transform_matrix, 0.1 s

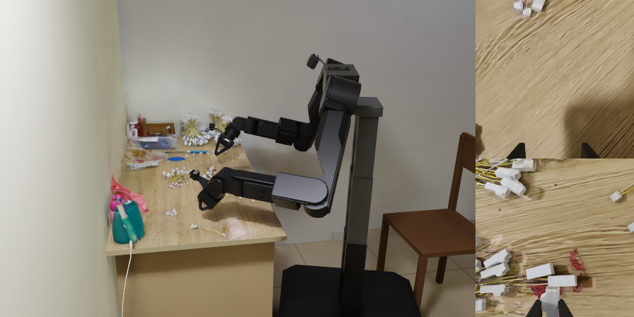R 510 -232 80, 55 26 -79, 21 -96 -17, 9. L 456 293 68, 48 -38 -79, -39 -90 20, 32. Camera 123 1777 798, 13 -93 -34, -99 -14 0
right matrix: 0.807 0.212 0.551 0.510 0.076 -0.963 0.259 -0.232 0.586 -0.167 -0.793 0.080; gripper: 0.009
left matrix: 0.786 -0.390 0.481 0.456 -0.210 -0.899 -0.385 0.293 0.582 0.201 -0.788 0.068; gripper: 0.032

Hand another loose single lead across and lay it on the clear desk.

right matrix: 0.786 0.200 0.584 0.528 0.036 -0.959 0.281 -0.219 0.617 -0.200 -0.762 0.098; gripper: 0.000
left matrix: 0.751 -0.415 0.514 0.472 -0.185 -0.879 -0.441 0.257 0.634 0.236 -0.736 0.093; gripper: 0.038
